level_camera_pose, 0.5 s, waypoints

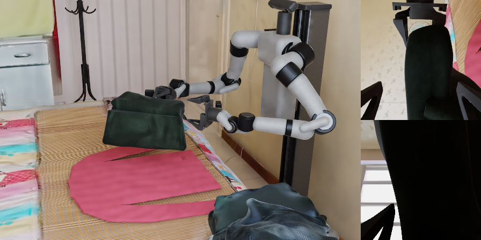R -105 628 1798, -48 -1 -88, 0 100 -1, 57. L 38 632 1722, -89 0 47, 1 100 1, 87. Camera 910, 0 36 93, 100 0 0
R474657699452499412500600499057 L510658681411500547501600501087

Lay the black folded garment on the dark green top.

R474657700452499413500600499017 L494659688412499547500600501088
